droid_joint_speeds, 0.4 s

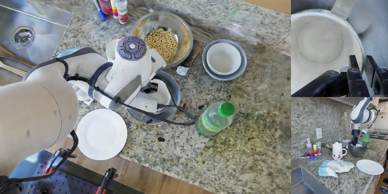R joints 4 11 -17 -134 4 146 -28, 506 -124 270, 2 -2 -100, -19 98 -2, 15. Camera 256 -247 1145, 26 10 -96, 36 -93 0

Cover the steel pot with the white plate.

[0.03, -0.39, 0.06, -0.12, -0.20, -0.27, 0.25, 0.99]
